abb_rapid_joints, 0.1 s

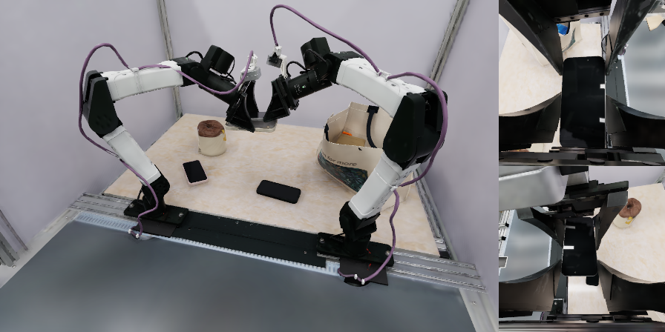R joints 41 75 82 -47 -43 -22, 182 -19 321, -3 89 -46, 99 -4 -15, 72. L joints -40 70 71 -38 42 27, 181 23 292, 1 -90 -45, -100 -1 1, 75. Camera -570 -147 668, 79 20 -57, 24 -97 0
T_ROB_R: MoveAbsJ [40.6,74.5,81.6,-46.8,-43.3,-21.8], vmax, fine, tool0;
T_ROB_R: g_MoveTo 71.6;
T_ROB_L: MoveAbsJ [-40.5,69.6,70.8,-38.1,41.9,26.7], vmax, fine, tool0;
T_ROB_L: g_MoveTo 75.3;

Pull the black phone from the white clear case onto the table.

T_ROB_R: MoveAbsJ [39.8,73.4,80.6,-47.5,-43.8,-24.0], vmax, fine, tool0;
T_ROB_R: g_MoveTo 57.1;
T_ROB_L: MoveAbsJ [-39.4,68.8,70.3,-39.4,43.5,27.8], vmax, fine, tool0;
T_ROB_L: g_MoveTo 60.1;
